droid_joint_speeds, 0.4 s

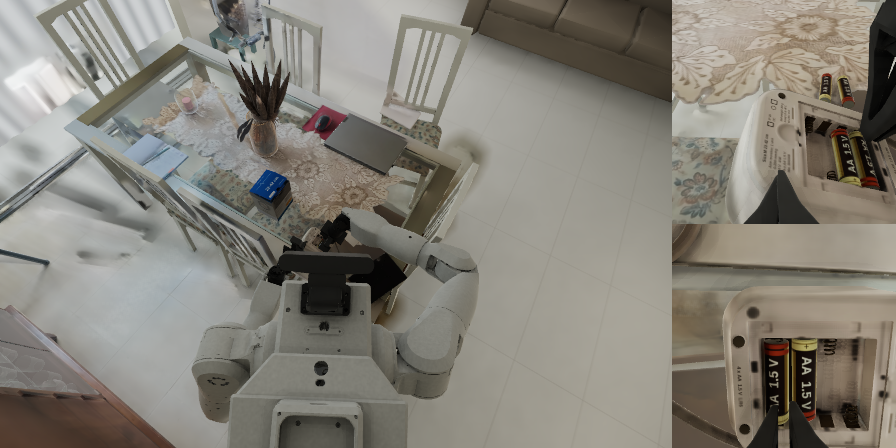R joints -55 -32 84 86 21 11 59, 540 23 63, -3 37 -93, 45 84 31, 6. L joints -17 14 -11 -106 5 17 13, 516 113 79, 84 -43 -34, -46 -89 0, 0. Camera -101 -11 1387, 48 0 -88, 3 -100 2

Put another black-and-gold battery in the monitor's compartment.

[-0.13, 0.09, 0.01, -0.33, -0.09, 0.17, 0.26, 0.94, 0.00, 0.00, 0.00, 0.00, 0.00, 0.00, 0.00, 1.00]
